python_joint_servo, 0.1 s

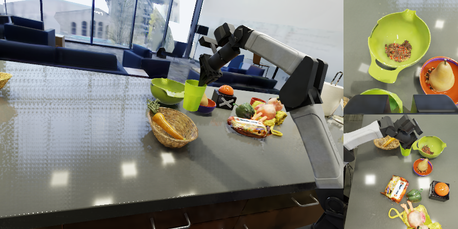R joints 12 135 147 -62 -6 -2, 540 133 151, 60 24 -76, 30 -95 -6, 4. Camera -133 549 344, 83 -39 -40, -33 -92 21
arm.servo_j([0.212, 2.356, 2.571, -1.087, -0.107, -0.035])
arm.gripper.move(0.004)

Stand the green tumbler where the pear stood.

arm.servo_j([0.156, 2.133, 2.259, -0.998, -0.097, -0.030])
arm.gripper.move(0.000)
